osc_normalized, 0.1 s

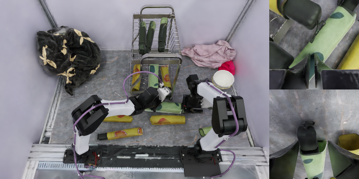R 268 -269 29, -2 -10 -99, -99 13 1, 58. L 285 -114 61, 45 -67 -59, -83 -55 -1, 8. Camera -158 12 962, 51 2 -86, 0 -100 -2

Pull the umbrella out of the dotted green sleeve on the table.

[0.002, -0.003, -0.002, 0.000, 0.000, 0.000, -0.33, -0.012, 0.014, -0.030, 0.027, 0.020, 0.003, 0.83]
